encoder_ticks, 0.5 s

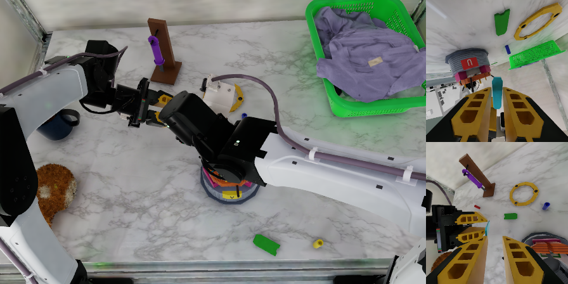R joints 59 104 79 -21 28 61, 324 67 159, 72 27 -64, -6 -89 -44, 21. L joints -6 112 79 -48 59 -78, 361 115 119, -3 -87 -50, 92 -21 33, 15. Camera -4 8 696, 45 4 -89, -1 -100 -5
2723,3235,2952,1804,2361,2740,21,1983,3319,2945,1503,2720,1157,15

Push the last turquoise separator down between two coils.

2712,3247,2947,1875,2346,2725,21,1970,3322,2946,1480,2734,1163,0
